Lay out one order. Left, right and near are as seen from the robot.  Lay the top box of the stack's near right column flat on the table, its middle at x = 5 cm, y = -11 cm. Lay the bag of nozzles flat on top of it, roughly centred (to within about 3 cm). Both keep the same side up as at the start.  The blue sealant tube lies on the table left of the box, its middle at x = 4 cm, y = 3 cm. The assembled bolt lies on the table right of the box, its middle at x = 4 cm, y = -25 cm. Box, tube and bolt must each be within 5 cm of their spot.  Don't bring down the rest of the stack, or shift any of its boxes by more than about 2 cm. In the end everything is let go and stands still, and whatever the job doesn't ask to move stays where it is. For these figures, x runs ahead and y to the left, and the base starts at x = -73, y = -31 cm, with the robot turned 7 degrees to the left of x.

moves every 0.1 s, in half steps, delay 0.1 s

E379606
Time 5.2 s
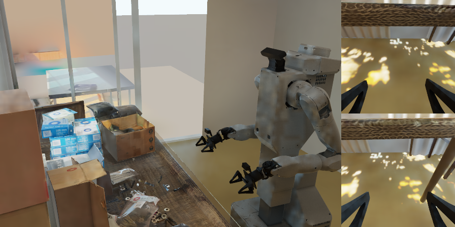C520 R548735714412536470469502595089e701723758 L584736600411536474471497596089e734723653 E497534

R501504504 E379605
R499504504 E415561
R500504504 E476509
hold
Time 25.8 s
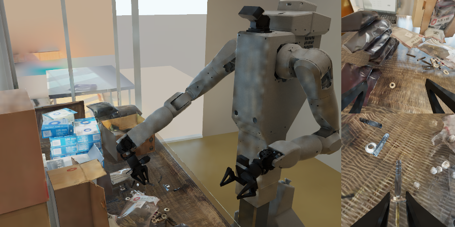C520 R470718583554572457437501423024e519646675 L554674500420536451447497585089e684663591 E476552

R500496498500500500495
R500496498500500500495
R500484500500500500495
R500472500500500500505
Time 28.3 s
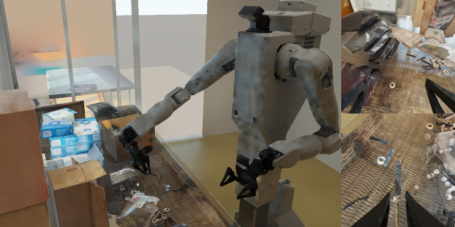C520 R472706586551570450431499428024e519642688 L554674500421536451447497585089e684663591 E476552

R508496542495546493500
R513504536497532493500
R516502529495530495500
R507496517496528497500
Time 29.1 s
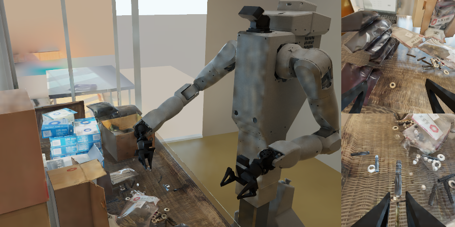C520 R472703593522562424404499472024e534642710 L554674500421536451447497584089e685663591 E476552

R515496521495530495500
R511498522497526495500
R513496522495530495500
R511500520495526495500
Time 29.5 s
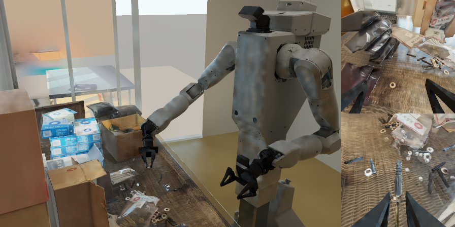C520 R472702597504558419400501496024e544643717 L554674500421536451446497584089e685663591 E476552

R513496518493532495500
R516502517497528495500
R524498518493532495500
R520500515495526495500
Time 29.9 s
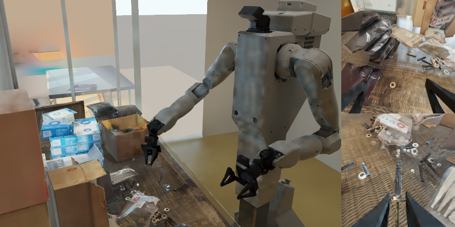C520 R472701601488555417401502515024e552644721 L554674500421536451446497584089e685663591 E476552

R517498523495534493500
R515502519497526493500
R517496523495538495500
R520502540497552491500
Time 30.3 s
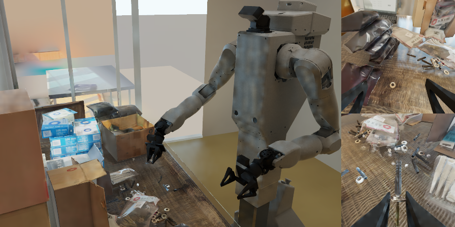C520 R473701605471553420407506537024e565647723 L554674500421536451446497584089e685663591 E476552

R528500551496560489500
R548520566504556486500
R550526583515556484500
R546524594519554483500e627516463
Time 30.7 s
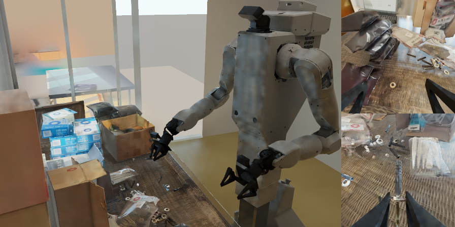C520 R478703620443560444435508575024e589652720 L554674500421536451446497584089e685663591 E476552

R541524600521552483500e615514453
R534532582518544487500
R531540562514534490500
R518546527505516493500
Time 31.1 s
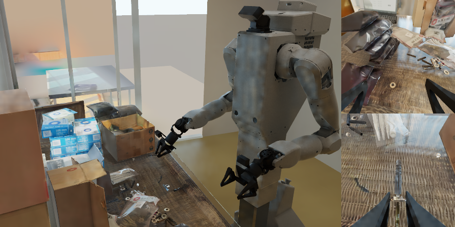C520 R482708636435570469459502591024e605654714 L554674500421536451446497584089e685663591 E476552

R507546509500506498500
R497534504
R494520501
R494506499500500500521
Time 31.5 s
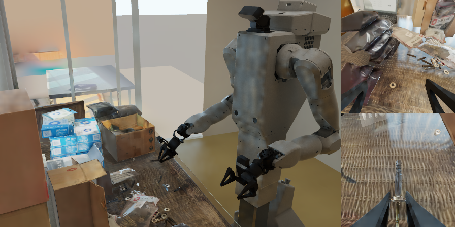C520 R485717639436572475464501593024e609655711 L554674500421536451446497584089e685663591 E476552

R496496497500498500521
R496494497500500502514
R498496500
R498496500
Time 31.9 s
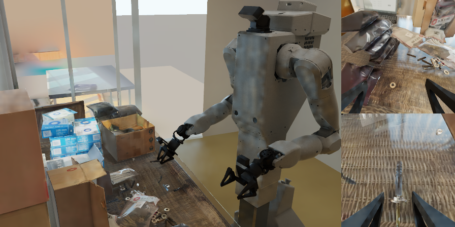C520 R484718639436572474464501593043e608656710 L554674500421536451446497584089e685663591 E476552

R498496500
R498494500
R498494500
R498496500
R498496500
R498496500
R500496500
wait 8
R498480500498502500500
R496464499496504499500
R495422495490510500510
